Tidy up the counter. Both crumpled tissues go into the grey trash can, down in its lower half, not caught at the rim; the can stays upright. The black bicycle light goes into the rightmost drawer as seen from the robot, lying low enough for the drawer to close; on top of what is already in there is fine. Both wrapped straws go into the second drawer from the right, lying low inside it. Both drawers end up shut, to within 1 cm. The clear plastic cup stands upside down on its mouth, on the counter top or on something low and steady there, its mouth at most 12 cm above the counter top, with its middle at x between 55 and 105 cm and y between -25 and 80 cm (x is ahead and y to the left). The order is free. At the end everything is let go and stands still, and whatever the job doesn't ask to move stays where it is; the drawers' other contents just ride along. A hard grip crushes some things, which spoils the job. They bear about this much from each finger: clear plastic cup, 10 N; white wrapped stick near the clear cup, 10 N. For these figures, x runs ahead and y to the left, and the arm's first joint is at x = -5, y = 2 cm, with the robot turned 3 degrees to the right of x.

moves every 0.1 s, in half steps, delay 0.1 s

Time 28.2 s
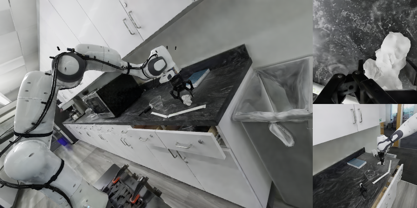C517 R502591466500600500600500496060e415474401

R498500498498500502460
R498502498498500502460
R498504496498500502465
R498504496498500502465
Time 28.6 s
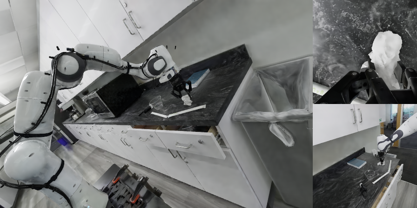C517 R502590466501600500600499496036e414473401

R498504496498500502465
R498504498
R498504498
hold
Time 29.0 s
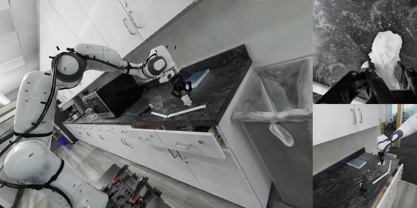C517 R502590466500600500600500496036e414473401

hold
hold
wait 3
R504458500
R506414499
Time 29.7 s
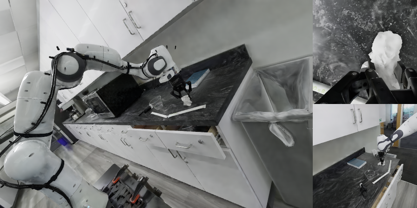C517 R501590466500600500600500496036e414473401

R521376490
R536348480
R549340469
R555344464
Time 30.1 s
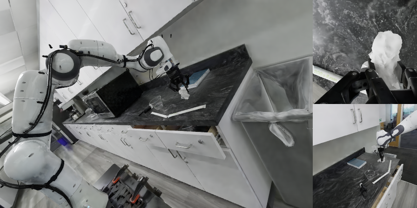C517 R504576465499600499600501495036e413470399

R541392473
R525438485
R512476497
R504492502
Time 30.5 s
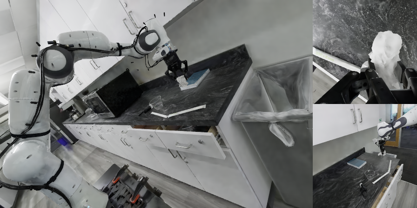C517 R510560461498600500600502495036e413466395

R504494502
R504494504
R504494504
R504494504
R504494502
R506496499
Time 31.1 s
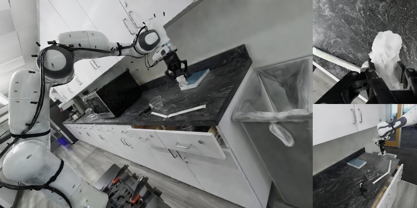C517 R510560461499600500600501496036e413466395

R506498497
R504500496
R504500496
hold
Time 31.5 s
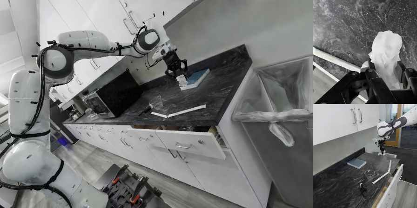C517 R510559461499600500600501496036e413466395

hold
R521506488501496494490
R540512478501490488490
R555520466500484484490
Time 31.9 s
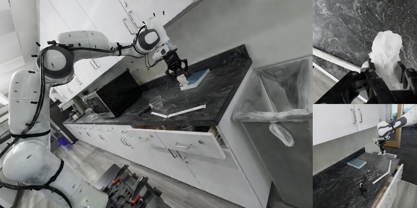C517 R512559460501600500600499497036e413466395

R560528459500480484490
R560530457500480484490
R562530459500478484490
R560530459502478484490
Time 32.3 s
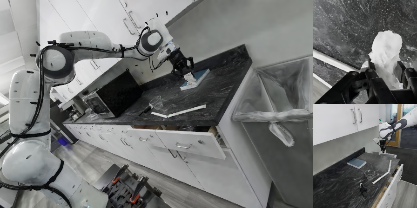C517 R521561455510599499599490505036e414467394

R560528461502478484490
R560528459502478484490
R560528459500480484490
R560528459500480484490
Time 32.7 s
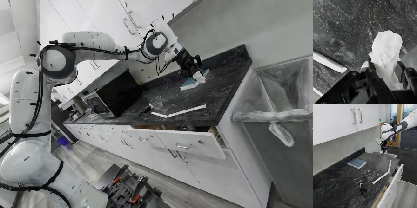C517 R531565449520598501597481515036e417468392

R560528459500478484490
R562528461500478484490
R562528459500478484490
R562528461502478484490
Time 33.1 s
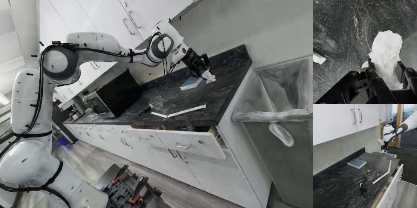C517 R540567443528596503593472525036e420470390

R562528463502478484490
R560530463502480484490
R561530465502480484490
R561528467502478484490
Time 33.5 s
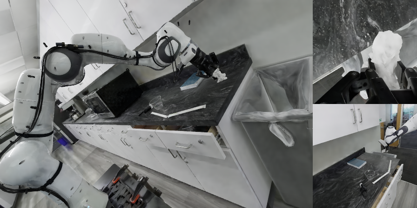C517 R550571437536593506587464534036e423473388

R563528467502478484490
R567526467502478484490
R569526469502480484490
R571530470502480484490
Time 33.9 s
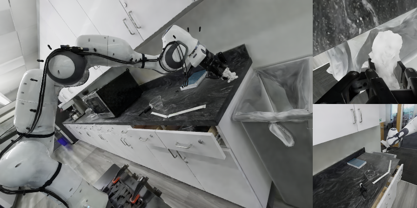C517 R558574431543590509579457543035e428477385

R571534472502482484490
R569542473502484484490
R568548475504486483490
R562556477504488485490
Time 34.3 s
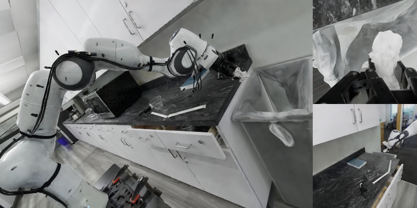C517 R567578425549586513572452550035e432484381

R560560480504492485490
R554564480503494488490
R552566482503496490490
R547564487505498489490
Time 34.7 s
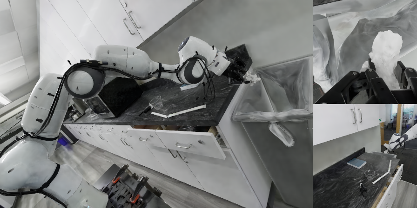C517 R573587421553583515567448553035e437493379

R545556489505500489490
R539548490505500491490
R531532493503500494490
R529524493503500494490
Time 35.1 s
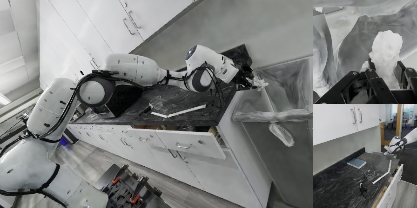C517 R577596419556581515565445553035e439502379

R525520491503500494490
R523520492504500496490
R523522490504500496490
R521522490
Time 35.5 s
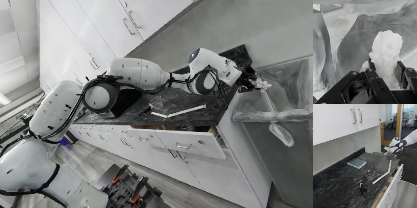C517 R579598419557581515564444552035e440507378

R521522488
R519520490504500496490
R517516490
R513510493
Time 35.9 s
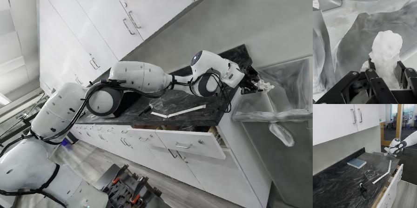C517 R581601418558580515564444553035e441511378

R512506495
R512502495
R510502495
R509502493
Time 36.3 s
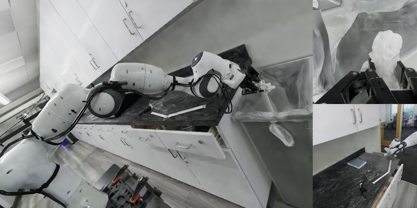C517 R582602418559580515564443552035e441512378

R507504493
R506504495
hold
hold
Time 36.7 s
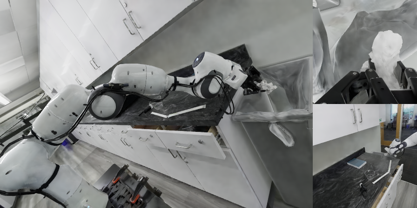C517 R583602417559579516563442552035e441514377

R498498504
R498498502
hold
hold
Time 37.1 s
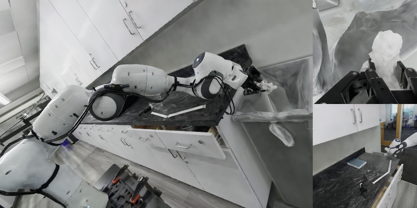C517 R583602417559579517563442551035e441514377

hold
R498500500500500500540
R498500500500500500540
R498500500500500500540
R498500500500500500540
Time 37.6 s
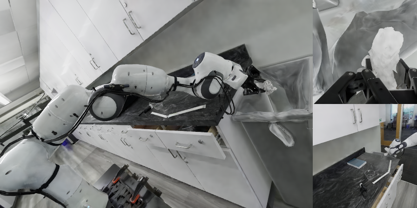C517 R583602417559579517563442551048e441514377

R498500500500500500534
R496500500500500500525
R496500500500500500516
R496502500498500502506
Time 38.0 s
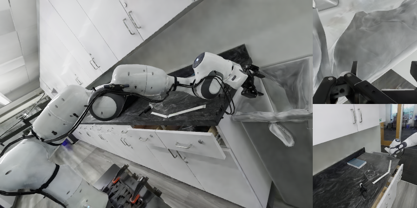C517 R583602417560578517563441551084e441514377

R496502500
hold
hold
hold
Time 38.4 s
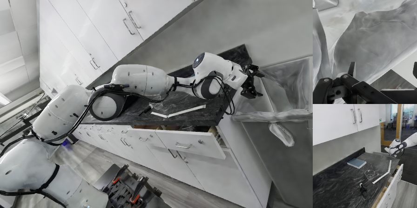C517 R583602418560579517563441552087e441514377

hold
R498500496
R498500496
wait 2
R478456504499500506500
R457414509497500514500
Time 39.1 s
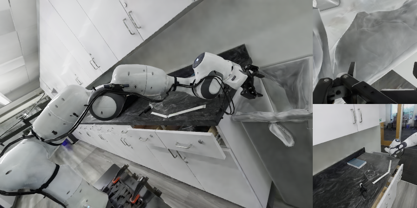C517 R582602418559579516563442552087e441512377

R435384511496500521500
R417366511495500525500
R400392507496500523500
R390424502498500518500
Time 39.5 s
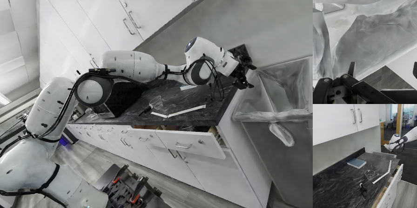C517 R577586420553583515566448554087e438497378

R385466498499502512500
R387494498501502510500
R393504499501500506500
R401502500
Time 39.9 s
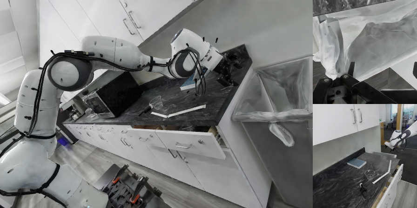C517 R563580420546587514569454556087e432480377

R406496502
R408492504504500498500
R410490506
R412488505504498498500
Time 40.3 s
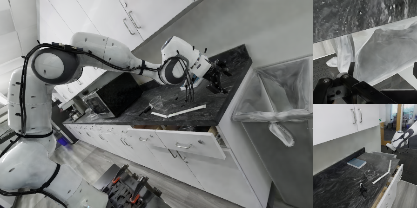C517 R550581420545588514569456557087e426471377

R412488505
R414486507504498498500
R414486509
R416486509504498496500
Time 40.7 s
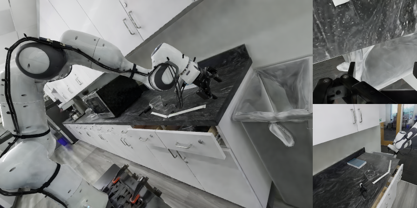C517 R538581420543589515569457559087e421463376

R418486509504498496500
R419486511504498496500
R421486510504498496500
R421484510506498495500
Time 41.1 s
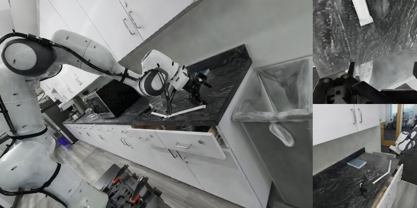C517 R525581420542589516568458560087e415457376

R423484512506498495500
R423484512506498495500
R425482512504498496500
R425482514504498496500
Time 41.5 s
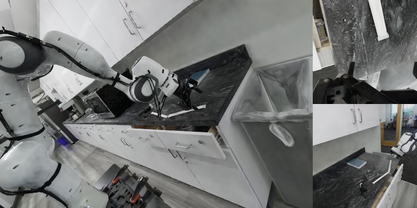C517 R513582420541590517567458561087e409452375

R425482514506498495500
R425482514506498495500
R427482514506498495500
R427482514506498495500
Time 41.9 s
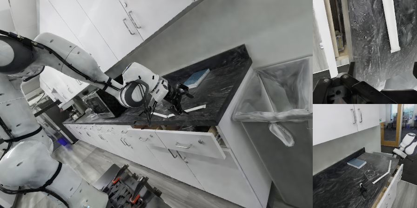C517 R500582420540590517566459562087e402448375

R427482516506498495500
R427480516506498495500
R429484518506496495500
R431488517506496495500
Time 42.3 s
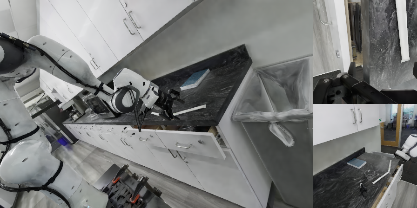C517 R488582420539591518566460564087e396445375

R435500517506496495500
R441512516508496495500
R454530517508498495500
R467542516508498495500
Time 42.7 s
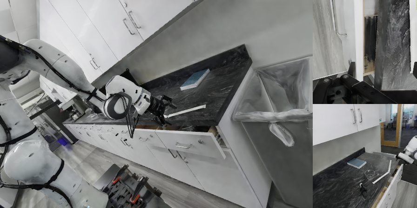C517 R476584420537591519564460565087e392443376

R486556518506498495500
R500570522506496495500
R513554525506498495500
R521556526506498495500
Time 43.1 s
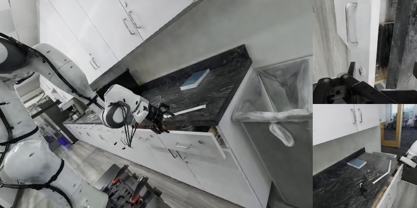C517 R470592419536591520563460566087e395445379

R527550525506498495500
R531548527508498495500
R533536529508498495500
R531534529508500495500
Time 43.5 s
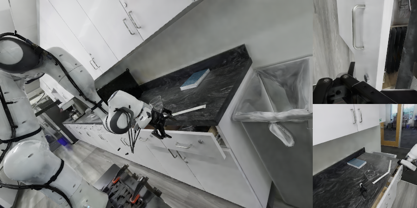C517 R469599419536591520563461567087e400449383

R531530529508500495500
R529528529508500495500
R527526529508500495500
R527526529508500495500
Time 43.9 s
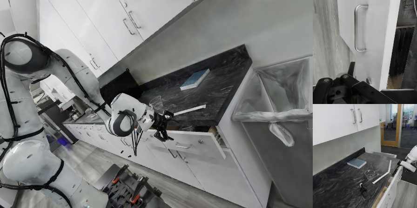C517 R469603419535591519563461568087e403452385

R527524529508498495500
R527524529508498495500
R527520527510500495500
R527514527510500495500
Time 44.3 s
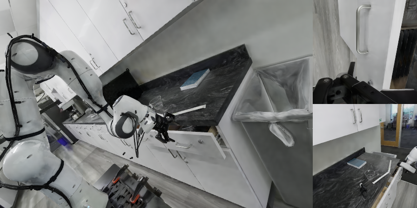C517 R469605419535592519562462568087e405455387

R527510527508500495500
R527506527508500495500
R525504530508500495500
R525504528508500495500
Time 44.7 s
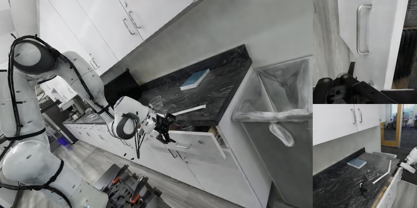C517 R470606419535591520562461568087e407456387

R521506524508500497500
R516506514
R509504505
hold
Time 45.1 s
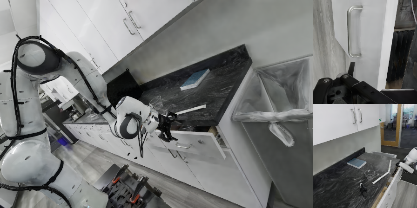C517 R472607422537590523562458567087e409458388

hold
R496496502
R496496500
R496496500
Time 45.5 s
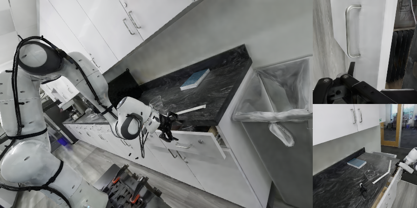C517 R473607423537590523562458566087e410458388

R498496498
R498496498
R498496498
R498496498
R498496498
R498506498498500500468
R498518498498500502468
R498518498498500502470
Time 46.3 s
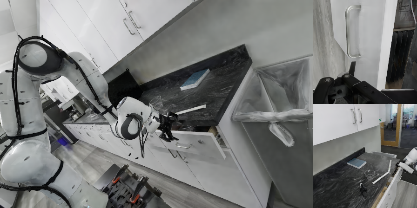C517 R473607423537590523562458566080e410458388

R498526498496500502481
R498532498496500504491
R500536500
R502532502
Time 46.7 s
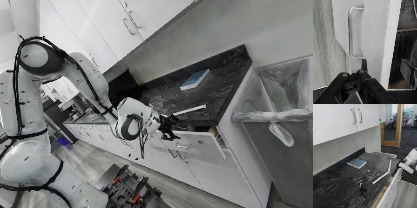C517 R472609422536590523562458567055e410459388

R504532504
R504532504
R504532504498500502500
R506532503
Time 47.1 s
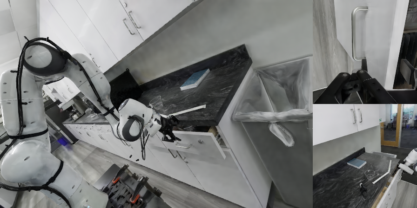C517 R472612422535591522562460567055e412461389

R506526503
R506522503
R506518503
R506516503
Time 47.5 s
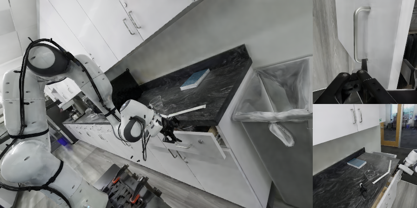C517 R472613422534591522562460567055e413462390

R506514503
R506514503
R504512504
R504510502
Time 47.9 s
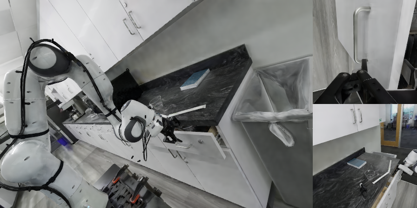C517 R472614422534591522562461567055e413463390

R504506500
hold
hold
hold
